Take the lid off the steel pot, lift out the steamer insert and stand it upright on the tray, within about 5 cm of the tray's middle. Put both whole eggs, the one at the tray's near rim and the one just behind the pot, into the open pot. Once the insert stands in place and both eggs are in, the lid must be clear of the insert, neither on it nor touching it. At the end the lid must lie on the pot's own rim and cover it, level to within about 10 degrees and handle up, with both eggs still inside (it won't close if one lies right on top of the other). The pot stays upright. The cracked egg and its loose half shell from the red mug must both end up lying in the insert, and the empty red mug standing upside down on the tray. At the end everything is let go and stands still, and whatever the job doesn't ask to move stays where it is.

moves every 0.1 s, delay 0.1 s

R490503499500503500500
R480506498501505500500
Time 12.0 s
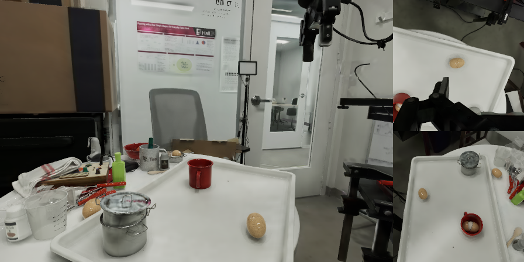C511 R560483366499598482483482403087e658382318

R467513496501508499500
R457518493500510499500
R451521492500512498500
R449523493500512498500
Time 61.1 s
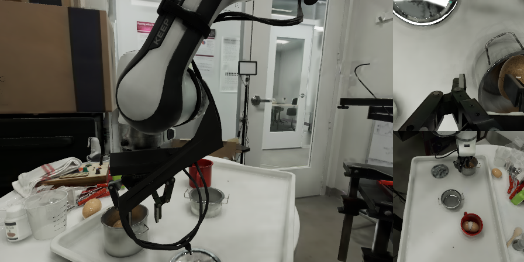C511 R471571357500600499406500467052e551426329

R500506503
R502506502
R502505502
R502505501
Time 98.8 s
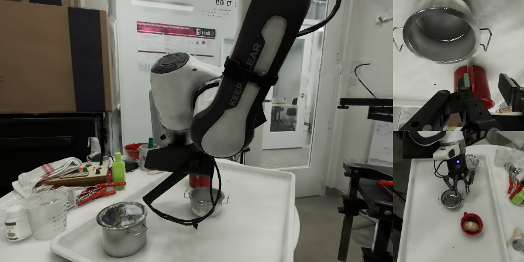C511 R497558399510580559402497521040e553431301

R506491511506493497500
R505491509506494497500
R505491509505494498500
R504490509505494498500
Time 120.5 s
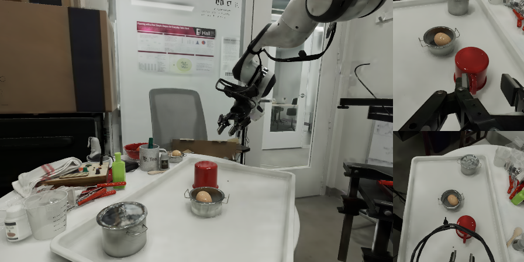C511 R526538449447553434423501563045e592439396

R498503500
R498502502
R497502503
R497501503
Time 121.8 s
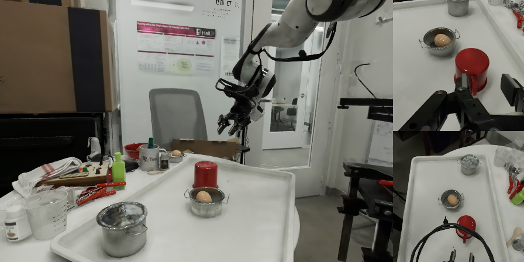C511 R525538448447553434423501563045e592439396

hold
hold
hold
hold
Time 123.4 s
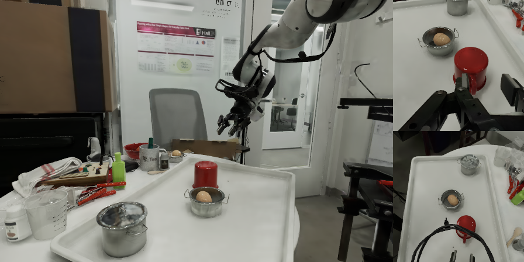C511 R525538449446553434423501564045e592440396

done
